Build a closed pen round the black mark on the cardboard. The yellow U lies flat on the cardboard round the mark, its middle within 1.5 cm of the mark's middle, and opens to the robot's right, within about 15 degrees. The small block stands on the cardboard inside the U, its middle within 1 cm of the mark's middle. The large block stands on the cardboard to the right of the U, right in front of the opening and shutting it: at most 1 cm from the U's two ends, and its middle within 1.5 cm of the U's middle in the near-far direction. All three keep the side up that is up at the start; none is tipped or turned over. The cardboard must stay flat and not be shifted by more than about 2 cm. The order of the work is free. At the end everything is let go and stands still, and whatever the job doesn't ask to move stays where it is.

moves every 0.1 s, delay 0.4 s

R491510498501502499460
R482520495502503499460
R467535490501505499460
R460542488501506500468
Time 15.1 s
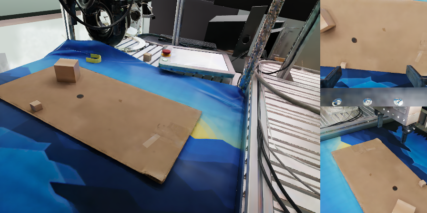C536 R467535363499600499407500535100

R454549487500507500480
R455548487500507500492
R455548488500507500500
R455548487500507500500
R458546488500507500500
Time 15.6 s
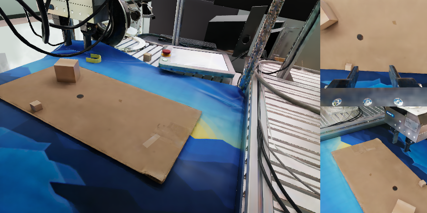C536 R453551359500600500409500542043

R460542489500506500500
R469533491500505500500
R476525493500504499500
R488512497
R495505499
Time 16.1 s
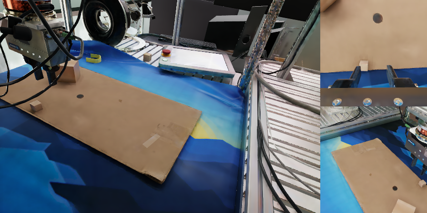C536 R432574353500600499415500552042

hold
hold
R501512499
R501524498500501500500
R501526497
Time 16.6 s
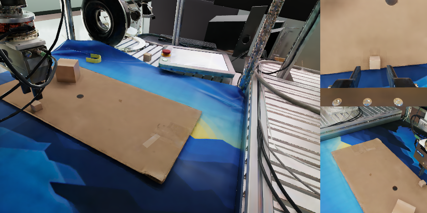C536 R428579352500600499416501555042

R501519498
R500509500500500500468
R500505500500500500468
R500500500500500500481
R500500500501500500491
R500500500500500500491
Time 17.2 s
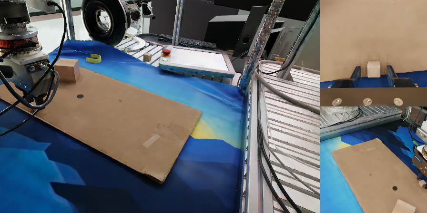C536 R428587351500600499417501556029

R500500500500500500491
R500494500
R500488500
R509482509
R518482517
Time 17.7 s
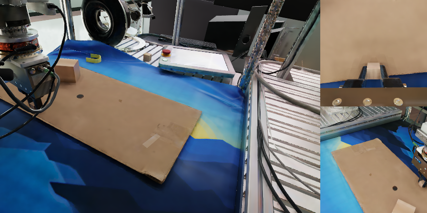C536 R428587351500600499417501555019

R532490530
R538498535
R541504538
R538504536
R529506527
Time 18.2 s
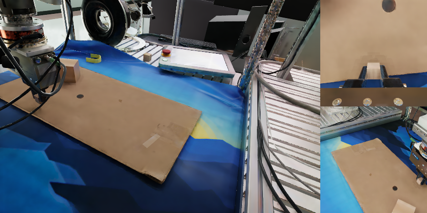C536 R435581358500600499417501555019

R522507520
R511505510
R506501505
hold
hold
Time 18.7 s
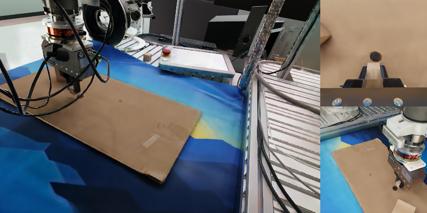C536 R449584371500600499417501556019

hold
R500503501
R501508500
R501509500
R500508499
R499504500500500500514
R499503500500500500514
R499502499500500501510
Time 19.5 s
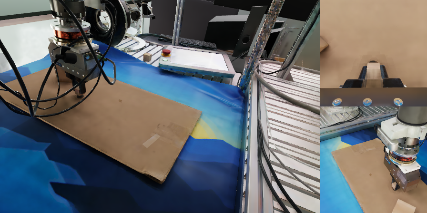C536 R450586371500600500417501555020

hold
hold
hold
hold
R500490500
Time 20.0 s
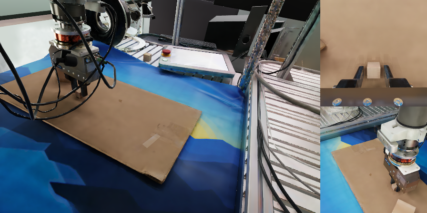C536 R450586371500600500417500555032

R500480500
R500464505500506499540
R500456509501511499540
R497457530501519499532
R494464547501522500513
R490481564500525500500
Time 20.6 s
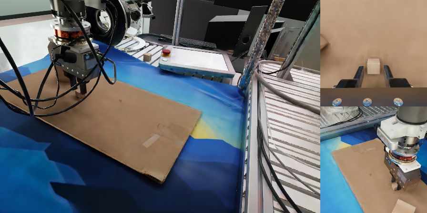C536 R449579372500600499419500559055

R490492566500525500500
R490500569500525500500
R491499569500525500500
R491500569500525500500
R490501569500525500500
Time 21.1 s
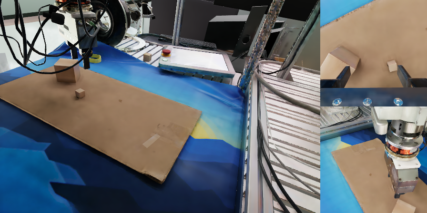C536 R446568395500600499445501583077

R490509568501525500500
R490516566501525500500
R491528557500524501500
R492532551500523501500
R495530536500517500500
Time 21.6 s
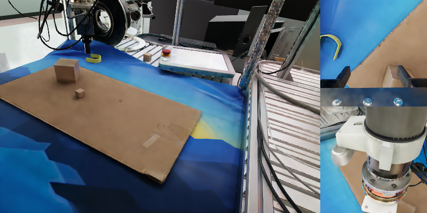C536 R442569423500600499477501597077

R496523527500513500500
R498512513500506500500
R499505506500503500500
hold
hold
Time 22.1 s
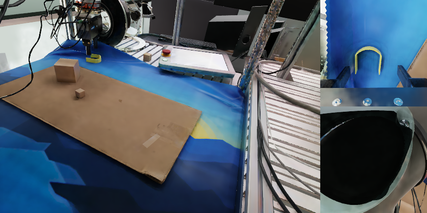C536 R439581443500600500509500600077

R500498500
R500498500
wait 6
R500509501
R499518501
R499520501
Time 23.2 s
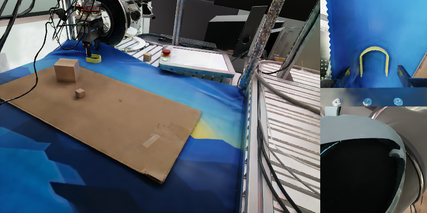C536 R439583445500600500511500599077

R499518500
R500510500500499500466
R500507500500499500466
R500504499500499500478
R500501500500500500494
R500501500500500500494
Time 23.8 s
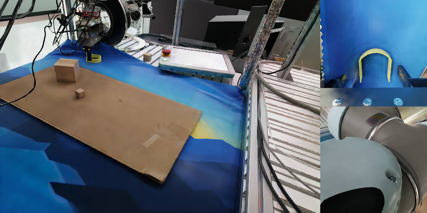C536 R438588445500600500511500599066

R500501500500500500494
R500491500500500500504
R500481500
R501466498500488500500
R501459497500475500500
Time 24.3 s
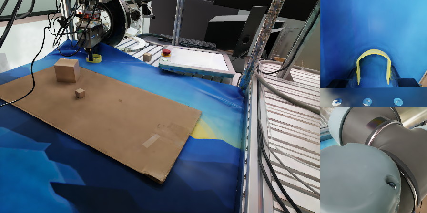C536 R438589445500600500511500599050

R503455483500457500500
R506455470500449500500
R509470451500443500500
R510484445500443500500
R510498438500443500500
R510497439500444500500
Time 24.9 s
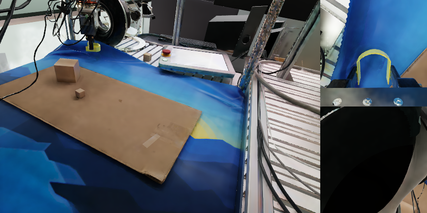C536 R439572440500600499467501594050

R510499438500444500500
R510498439500443500500
R510499440500443500500
R510500439500443500500
R509505440500443501500
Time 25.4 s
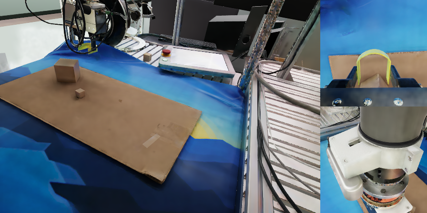C536 R444568410500600499403500524050

R510510440500443501500
R509518447500446500500
R508524453501450500500
R505524467501461500500
R504520476500470500500
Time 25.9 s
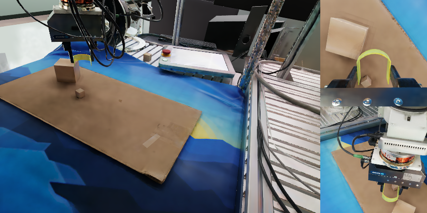C536 R448571383500600499421499438050

R501510489500486500500
R501504495500494500500
hold
hold
hold
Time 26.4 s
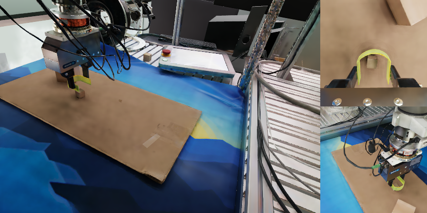C536 R450579371500600500460500408050

hold
R501509499
R503518498
R503521499
R501517499
R500511500
R500508499
R500504500500500500514
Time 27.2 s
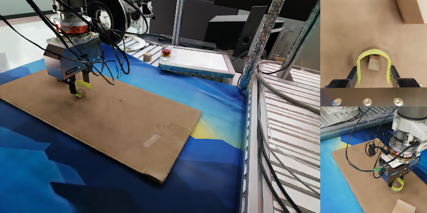C536 R451583371500600500460500408050

R500502500500500500514
R500501500500500500510
hold
hold
hold
